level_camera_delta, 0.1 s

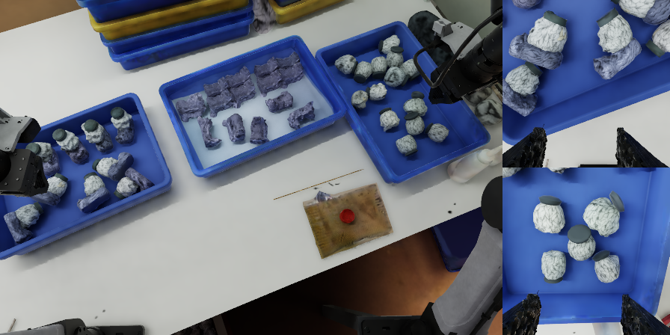R 380 535 352, 2 99 12, 91 -6 41, 56. L -384 532 161, -1 100 0, 100 1 -2, 47. Camera 702, 0 94 35, 100 0 0

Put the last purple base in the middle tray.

R500500500500500500501 L501499498499500499501
